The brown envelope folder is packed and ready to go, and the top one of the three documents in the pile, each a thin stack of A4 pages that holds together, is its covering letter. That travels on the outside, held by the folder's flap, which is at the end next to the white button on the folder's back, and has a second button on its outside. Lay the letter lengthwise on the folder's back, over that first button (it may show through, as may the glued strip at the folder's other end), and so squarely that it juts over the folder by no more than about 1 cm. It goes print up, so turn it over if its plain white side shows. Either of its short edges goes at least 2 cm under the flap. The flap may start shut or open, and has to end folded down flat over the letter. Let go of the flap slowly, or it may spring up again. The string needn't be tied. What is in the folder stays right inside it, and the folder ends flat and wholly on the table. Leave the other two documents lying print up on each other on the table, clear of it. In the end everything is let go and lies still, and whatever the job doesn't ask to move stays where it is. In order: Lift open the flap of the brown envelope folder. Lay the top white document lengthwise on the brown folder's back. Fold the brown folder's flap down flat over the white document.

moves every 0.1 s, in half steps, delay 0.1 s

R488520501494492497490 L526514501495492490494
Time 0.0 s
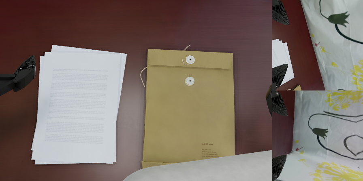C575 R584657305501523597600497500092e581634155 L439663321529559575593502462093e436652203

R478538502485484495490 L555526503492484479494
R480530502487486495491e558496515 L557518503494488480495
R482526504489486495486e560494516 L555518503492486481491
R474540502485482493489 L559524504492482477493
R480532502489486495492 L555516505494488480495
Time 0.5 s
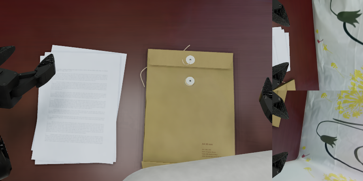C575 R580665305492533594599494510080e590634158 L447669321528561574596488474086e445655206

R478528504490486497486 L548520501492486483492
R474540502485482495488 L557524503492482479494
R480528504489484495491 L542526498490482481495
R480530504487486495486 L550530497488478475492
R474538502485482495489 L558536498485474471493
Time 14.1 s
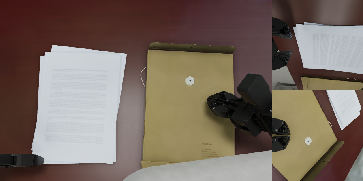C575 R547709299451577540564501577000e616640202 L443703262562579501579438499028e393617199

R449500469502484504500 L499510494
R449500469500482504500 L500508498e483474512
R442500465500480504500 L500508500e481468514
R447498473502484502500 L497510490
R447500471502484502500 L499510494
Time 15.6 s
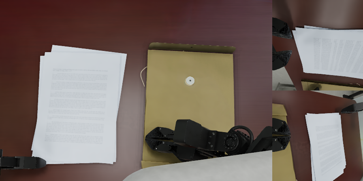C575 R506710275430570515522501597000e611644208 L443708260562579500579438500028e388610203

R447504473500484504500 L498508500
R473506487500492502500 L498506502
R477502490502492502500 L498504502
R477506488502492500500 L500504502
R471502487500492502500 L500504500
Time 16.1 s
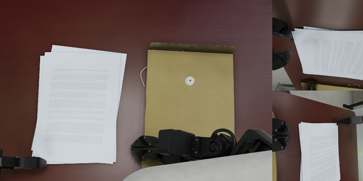C575 R498711270427568509513501599000e608646210 L443710261562579500579438500028e388610204

R477502490500492502500 L498504500
R483502494 L498504500
R485502495502496500500 L498504500
R487502495
R490502497502496502500 L500504502
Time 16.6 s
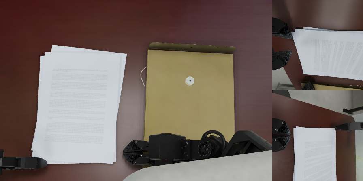C575 R493712266426567505507500600000e605647212 L442710260562579500579438500028e388610204

R488500497
R490502497
R490500497500498500500
R494502501
hold
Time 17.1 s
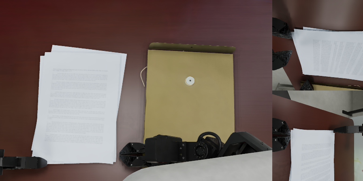C575 R491712265425566504505500600000e605648212 L443711261562579500579438500028e388611204

hold
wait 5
R501506494 L498506500
R501512488 L496510500
R501516486 L496510500
R503514488 L498508500
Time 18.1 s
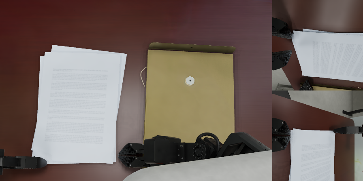C575 R490714264425567504504499600000e604648212 L442712261561579500579439500028e388611204

R503510492 L500504500
R503510494 L500504500
R506512495 L500508500
R506512497 L502510500
R506512499 L502510498
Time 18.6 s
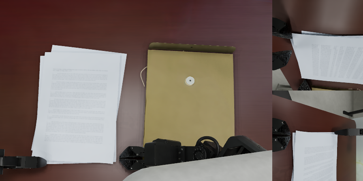C575 R490716263425567503504500600000e604648211 L441714261561579500579439500028e388611205

R504508500 L498508498
R504506498 L496508496
R504506498 L493508495
R504506498 L493508495
R504506498 L493508495
R504506498 L493508495
R504506498 L493508495
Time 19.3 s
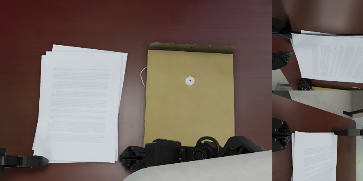C575 R490717263425566504504499600000e604648211 L443714261563578500578437499028e388612206

R504506498 L493508495
R506506497 L493508495
R506506497 L493508495
R504506498 L493508495
R504506498 L493508495
R504506498 L493508495
R504506498 L493508495
R502498500 L493506495
R500490502 L493506495
R490492503 L493506495
R478492504 L493506495
R470492505 L493506495
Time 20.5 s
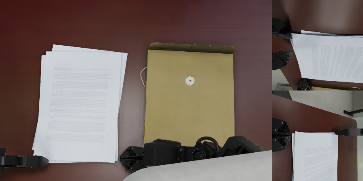C575 R490717263426567504505500600000e604648211 L443714261563578500578437499028e388612206

R470492505 L493506495
R476492500 L495506494
R474492497 L495506492
R472492497 L495506492
R471492495 L497506492
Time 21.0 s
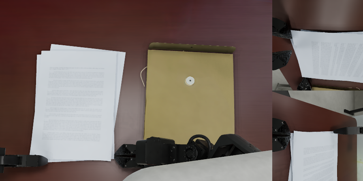C575 R487717265427568504505499600000e600650213 L442714262562578501578438499028e388612206

R477494494 L497506492
R479494494 L497506492
R479494494 L497506492
R477492494 L497506492
R477494494 L497506492
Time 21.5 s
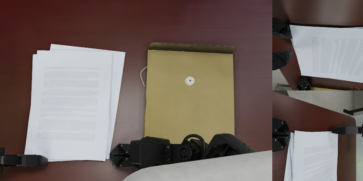C575 R484717265426568504505499600000e598651213 L442714262562578501578438499028e388612206

R477494494 L497506490
R483494494 L497506490
R485494493 L497506490
R487494493 L497506492
R487494493 L497506492
R487494493 L497506492
R487494493 L497506492
R489494493 L497506492
R489494493 L497506492
R489494493 L497506492
R489494493 L497506492
R489494493 L497506492
R489494493 L497506492
R489494493 L497506492
R494490497 L497506492
R498488502 L497506492
R490488501 L497506492
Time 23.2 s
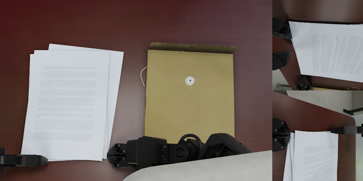C575 R483717265426567504505500600000e597651214 L442714262562578501578438499028e388612206

R480488506 L497506490
R482492506 L497506490
R486496501 L497506490
R490500499 L499506492
R492502499 L499506492
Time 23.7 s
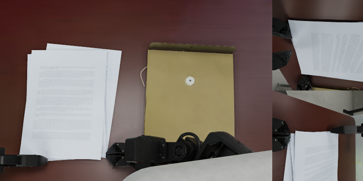C575 R482717266426567504505500600000e596652214 L442714262562578501578438499028e388612206

R492502499 L499506490
R494502497 L499506490
R500502496 L503506490
R505502493 L509506489
R503502494 L507506489
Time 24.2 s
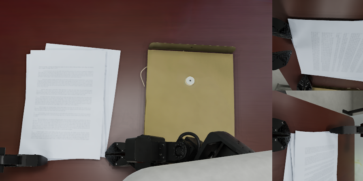C575 R481717266426567504505499600000e596651214 L442714262562579501579438499028e388612206

R507502493 L509506487
R509502493 L511506487
R510502495 L511506487
R510502495 L509506487
R512502495 L511506485
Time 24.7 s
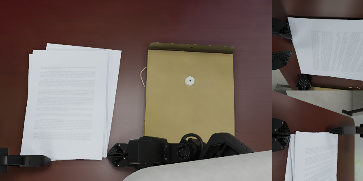C575 R483717265425566504505499600000e598651214 L444714262562579501579438499028e388612205

R510502495 L509506487
R506502497 L505506487
R504502498 L501506488
R504502498 L501506488
R504502498 L501506488
L501506488
L499506490
L499506490
L499506490
L499506490
L499506490
L499506490
L499506490
L499506490
R502494500 L499506490
R502484502 L499506490
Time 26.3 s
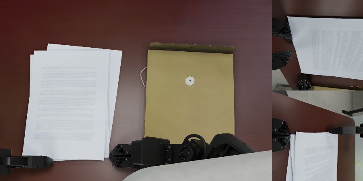C575 R484717264425567504505500600000e599651213 L446714261562578501578438499028e389613205

R498486502 L499506490
R492486505 L499506490
R482490506 L499506490
R475492506 L499506490
R466490505 L499506490
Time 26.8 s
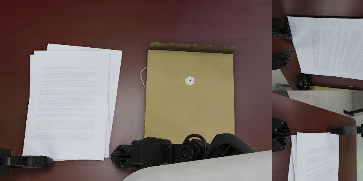C575 R485716264427568503505500600000e599651213 L446714261562578501578438499028e389613205

R465490507 L499506490
R462490504 L499506488
R466490499 L497506490
R472492499 L499506492
R478492506 L499504494
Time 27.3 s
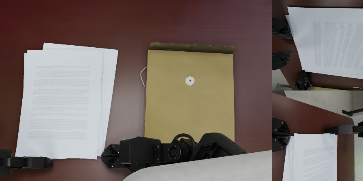C575 R478716264426567503505501600000e594652215 L445714261562579500579438499028e389613205

R479492508 L499502494
R479494508 L499502494
R482494506 L499504494
R488494505 L499504494
R492494505 L499502494
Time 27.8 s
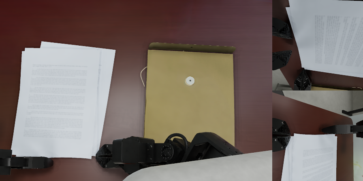C575 R475716265426567503504500600000e591653215 L446714261562579500579438499028e389613205

R495492507 L499502494
R495492507 L499504494
R494492505 L499504494
R494494505 L499502494
R494494505 L499502494
R496494502 L499504494
R498496502 L499504494
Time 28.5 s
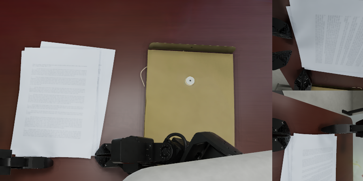C575 R475716265426567503505500600000e591653216 L446714261562579500579438499028e389613204

L499502494
L499502494
L499504494
L499504494
R506490499 L499486494
R512482499 L499468492
R528488497 L509472527500510502500
R538498496 L516486559502522504500
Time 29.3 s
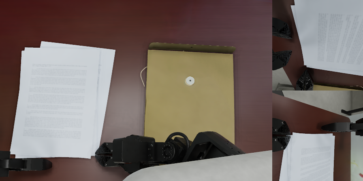C575 R476713266425566504505499600000e593653215 L446711260561579499579439499028e388612206

R536502495 L516492565504524504500
R533500493 L516494561502526504500
R535498493 L516496565500528504500
R535502493 L512494563502524504500
R535500493 L508496564502524504500
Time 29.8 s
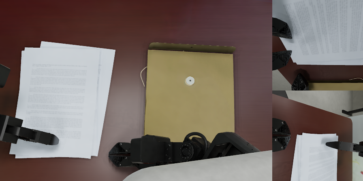C575 R485712265426567504505499600000e600650213 L449710276557581487579442480028e387612230

R537500492 L509494569502526504500
R536500495 L513490571504522502500e530516580
R520502494 L507492570504522502500e528500580
R505502493 L488498567503526506500
R499502494 L492496561502524504500
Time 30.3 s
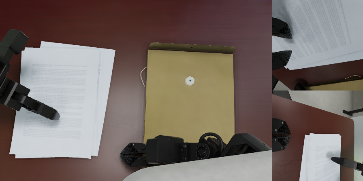C575 R491712265426567504505499600000e605648211 L448710292549584477575446462028e393616249

R500502496 L481498552500524502500
R502502496 L463502550500526504500
R500500496 L462502542503522506500
L454504527500522504500
L443506518500524504500
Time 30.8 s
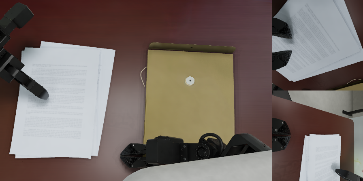C575 R491712264425567504505499600000e605648211 L440710305540586469567449445028e399613262

L443508512501522506500
L466504505500512504500
L474502501
L472502499
L468502499
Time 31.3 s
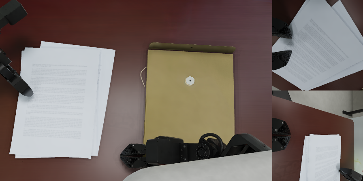C575 R491712264426567504505500600000e605648211 L430711307534588465561452437028e399611264

L476502498
L482502498
L486500497
L488500497
L490500497
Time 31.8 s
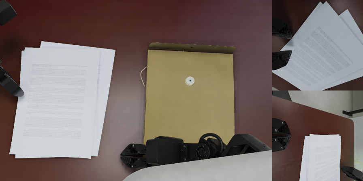C575 R491712264426567504505500600000e605648211 L424712307533588465561452437028e398610264

L490502497
L490502497
L490500497
L494500497
hold
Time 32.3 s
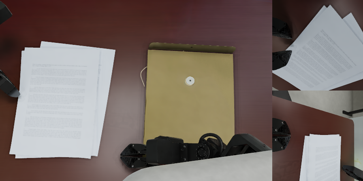C575 R491712264426567504505500600000e605648211 L422712307533588465561452437028e398610263

hold
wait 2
L504506500
L506514499
L512514501
L514508501
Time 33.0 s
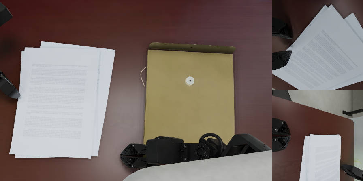C575 R491712264426567504505500600000e605648211 L422714307533588465561452437028e399611263

L520502500495498494500
L524498500491498491500
L524498504491498489500
L522500504491500491500
L514500503495500494500
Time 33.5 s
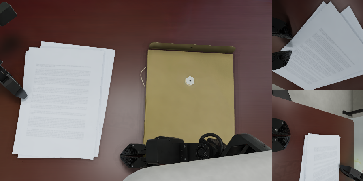C575 R491712264426567504505500600000e605648211 L426714306539583460559444441028e402613266

L514500503495500494500
L514498503495498494500
L514500503496498496500
L514498503495500494500
L510500501
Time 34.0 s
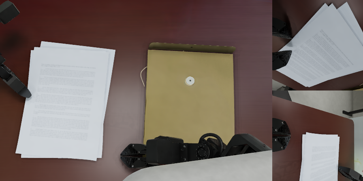C575 R491712264426567504505500600000e605648211 L429714306543580457557440444028e404615268

L504504504
L500508504
L502506502
L502504502
L502504502
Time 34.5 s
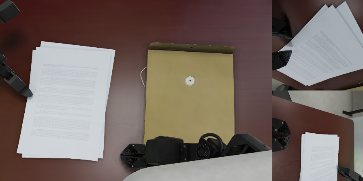C575 R491712264426567504505500600000e605648211 L430714307545578456556437445028e406615269

L502504502
L502504502
L502504500
L502504500
L502504502
L502504500
L502504500
L500504500
L500504500
L502504500
L502502500
L502498500
L512498497
L522498496
L527498493
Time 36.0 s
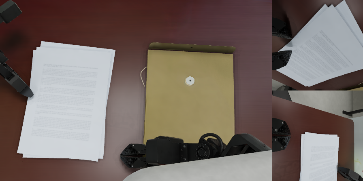C575 R491712264426567504505500600000e605648211 L431714306544579457556438444028e406615269

L526498496
L526498496
L526498496
L520498496
L518498496
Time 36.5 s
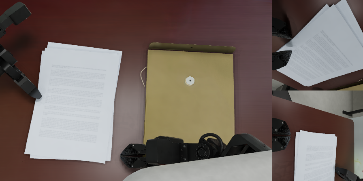C575 R491712264426567504505500600000e605648211 L436714305544579456556438444028e406616269

L518498496
L518498496
L514498497
L504496498
L498496498
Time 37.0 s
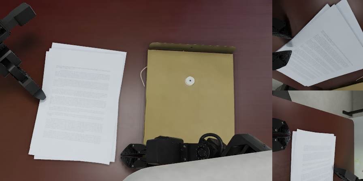C575 R491712264426567504505500600000e605648211 L439714305544579456556438444028e406616269

L492494501
L492494501
L494496501
L498496500
L500496502
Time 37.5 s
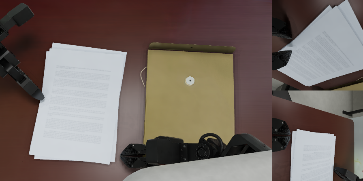C575 R491712264426567504505500600000e605648211 L438714305544579456556438444028e405616268

L500496502
L500496502
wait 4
R484508502 L496494498494490503500
R470512505 L492490497490482505500
R470510505 L494490499490482505500
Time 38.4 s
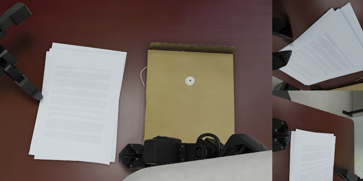C575 R489713264426567503504500600000e603649211 L437713304545578456559437449028e405615269

R482510506 L496490498490480505500
R488512505 L493488495486476505500
R494508505 L494494497492484505500
R498502504 L498496496492486503500
R500504504 L497494490490484503500
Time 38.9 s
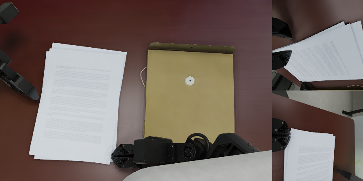C575 R485715264426567503504500600000e599650212 L435711303548577457569437464028e406615269

R500504504 L497496490490482505500
R500502504 L500498496496490502500
R500502504 L498498496496492502500
R500504504 L497498492494488503500
R500504502 L495498490492486505500
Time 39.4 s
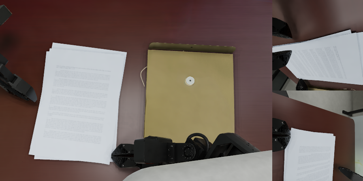C575 R485716265425567503504500600000e599650212 L434710301551575458574437477028e406615269

R502506502 L495500490492486505500
R502506502 L500500496496492502500
R502504500
R504504500
R504504500
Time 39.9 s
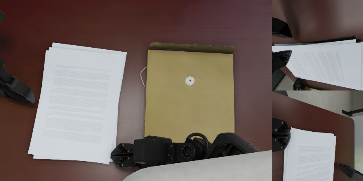C575 R485716265425566504504500600000e599650213 L432710300552575459577438485028e406616269

R504504500
R504504500
R502504500
R502504500
R502504500
hold
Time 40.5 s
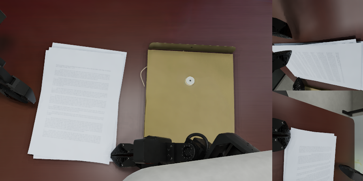C575 R485716265425566504504499600000e599650213 L433710300552575459577438485028e406616269

hold
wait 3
R500500500
R500498500
R494498501
R490498501
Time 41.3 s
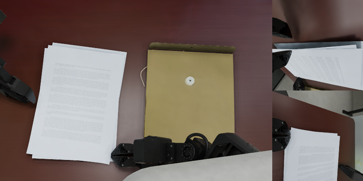C575 R485716265425567504505500600000e599651213 L433710300552575459577438485028e406616269

R486498499
R484498500
R490498499
R496498498
R496498498
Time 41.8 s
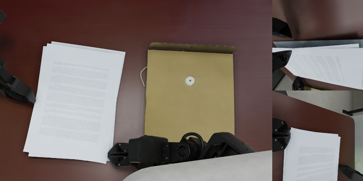C575 R483716265426567504505500600000e597651213 L433710300552575459577438485028e406616269

R496498498
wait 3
R500496500
R500496502
R502492498
R503488494
R501490486
R498492480
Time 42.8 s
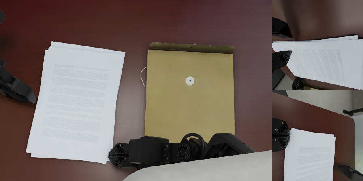C575 R484716265426567504505500600000e598651213 L433710300552575459577438485028e406616269

R496494482
R496494484
R497494486
R495498490
R494502497
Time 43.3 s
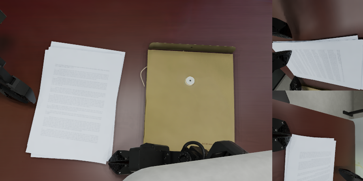C575 R484716261426567504505500600000e599651211 L433710300552575459577438485028e406616269

R494502499
R496498498
R496498500
R498498500
R498496498
